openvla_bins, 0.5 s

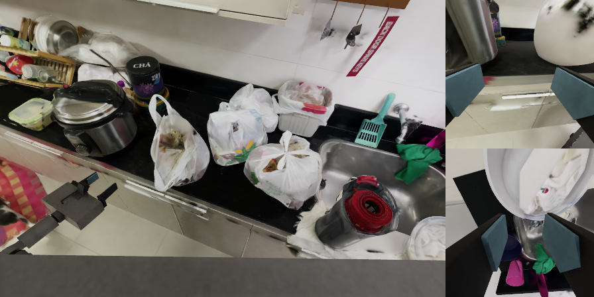R 752 185 498, -2 64 77, -85 -41 33, 40. L -414 118 738, 45 -53 72, 89 37 -28, 82. Base. Camera 927, 1 -64 -77

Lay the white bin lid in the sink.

128 128 128 128 128 128 124 128 128 128 128 128 128 255 132 129 119
